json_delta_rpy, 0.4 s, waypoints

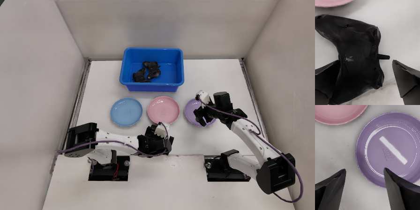R 240 -171 124, 47 52 -71, 74 -67 0, 64. L 114 47 40, 65 -29 -71, -41 -91 0, 94. Camera -175 39 967, 49 2 -87, 3 -100 -1

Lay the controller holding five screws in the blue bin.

{"right": {"position": {"x": -0.1, "y": 0.3, "z": 0.1}, "rotation": {"roll": 0.1, "pitch": 0.0, "yaw": 0.1}, "grip": 0.69}, "left": {"position": {"x": -0.8, "y": 4.4, "z": -10.9}, "rotation": {"roll": 1.0, "pitch": 0.5, "yaw": -0.5}, "grip": 0.84}}
